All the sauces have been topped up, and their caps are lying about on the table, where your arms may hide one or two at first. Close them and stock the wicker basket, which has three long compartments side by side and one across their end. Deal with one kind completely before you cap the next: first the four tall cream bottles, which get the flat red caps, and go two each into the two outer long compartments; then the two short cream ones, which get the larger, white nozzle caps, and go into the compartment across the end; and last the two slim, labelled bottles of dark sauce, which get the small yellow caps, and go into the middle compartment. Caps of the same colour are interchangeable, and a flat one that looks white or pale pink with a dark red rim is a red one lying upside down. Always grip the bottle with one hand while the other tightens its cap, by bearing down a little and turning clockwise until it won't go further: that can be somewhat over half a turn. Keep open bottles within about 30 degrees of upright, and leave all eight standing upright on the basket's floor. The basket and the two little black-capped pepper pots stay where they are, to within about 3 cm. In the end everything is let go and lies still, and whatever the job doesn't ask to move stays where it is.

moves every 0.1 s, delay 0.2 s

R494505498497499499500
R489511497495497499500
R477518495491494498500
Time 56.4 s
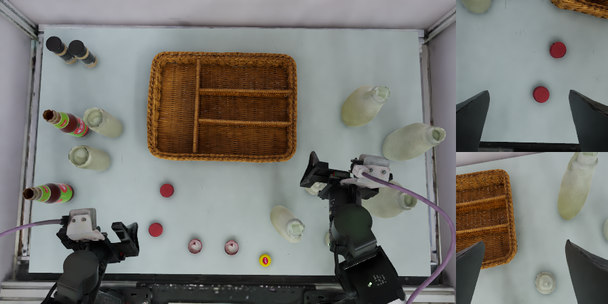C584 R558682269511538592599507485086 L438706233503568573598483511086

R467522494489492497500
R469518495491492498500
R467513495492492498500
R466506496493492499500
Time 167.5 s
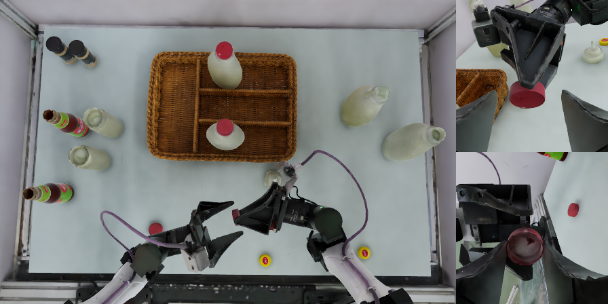C584 R507707237402500522506595529037 L508707235596489526528527408069

hold
L500499500500500500460
L500499500500500500460
L500499500500500500467
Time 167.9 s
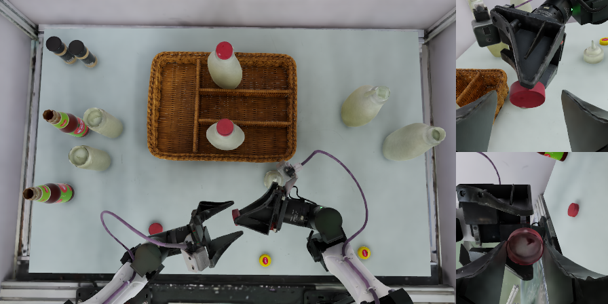C584 R507707237402500522506595529037 L508707235596489526528527408059

L500499499500501500489
L500499499500501500489
L500499499500501500489
R500500501499500500515
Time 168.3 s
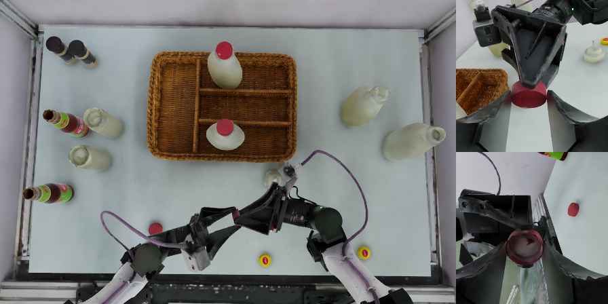C584 R507707237402500521506596529037 L508707236596489527529527408037

R500500501499500500515
R500500501500500500513
L500498499
L500498498
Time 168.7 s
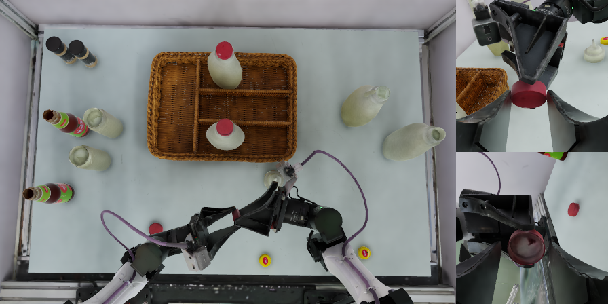C584 R507707237402500521506596529050 L509707236596489527529527408037

L500498498
L500498499
R507499496500498501500 L493499497
R514499492500496501500 L487501494499501499490
R526503494501499499500 L478506494495499500490
R537507496501503498500 L471515496489496501490
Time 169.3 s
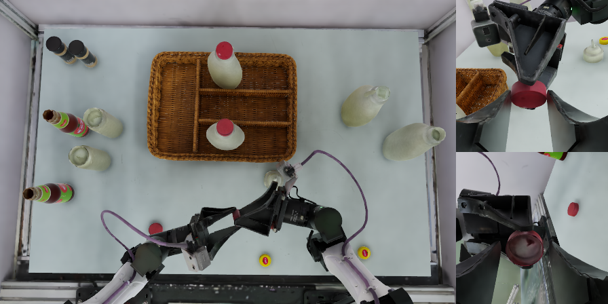C584 R509708237402500521506596528050 L508706235596488526528527408037

R536510503505508495500 L474515500482492501490
R531510508510510492500 L481514503477491500490
R528513515514513489534 L485513506472489500490
R530518520514516486534 L485515511468485500490
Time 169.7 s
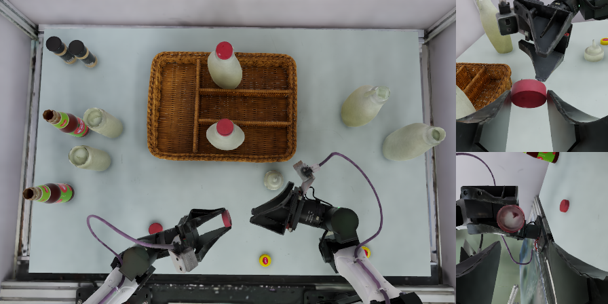C584 R519710239404503529512594531055 L502704235595489530532519407037

R535522526513519484524 L484515514466483499490
R536524529513520483500 L483512517466482499490
R526519521510515486500 L488512515474485499490
R527518521509515485500 L488509515474485499490
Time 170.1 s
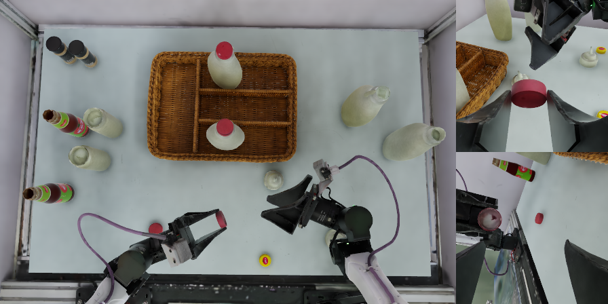C584 R528714247412510546530588538084 L498703236590496543543496410037

R530517523510515484500 L486509515473484499490
R526511519509513487500 L488507513478487499490
R530510523510514486500 L487503513478485498490
R531509525511515484500 L486505513476484498490
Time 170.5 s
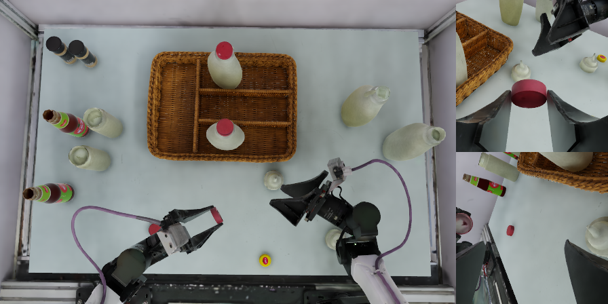C584 R536719253420517558545581538084 L496702239585503552551479417037

R527505521510512486500 L488507512479486499490
R531503525511514484500 L486503511479485497490
R534501528512515483500 L484503511477484497490
R529497525511512485500 L486505510480486498490
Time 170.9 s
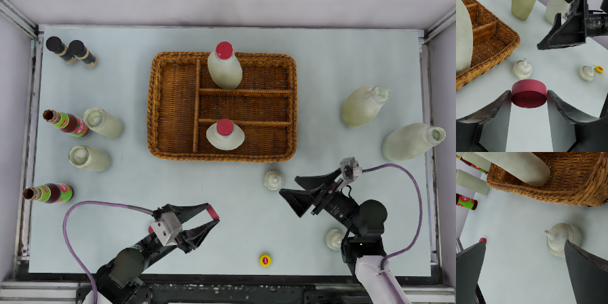C584 R542723257429523567558573536084 L494701240581509558558466426037

R533495528512513484500 L485501510480485498490
R536494530512514482500 L484502509478484497490
R530493526511512485500 L486505508481486498490
R535493528511513483500 L484502508480485498490
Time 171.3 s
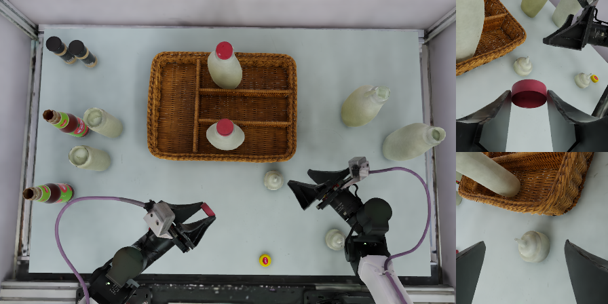C584 R550726263441527576571562533084 L491699242574518564564453439037

R538494529510514481500 L483502507478484498490
R533493525509512484500 L485503507481486498490
R537493527509514482500 L484501506480484497490
R539495527508515480500 L482503504478483498490
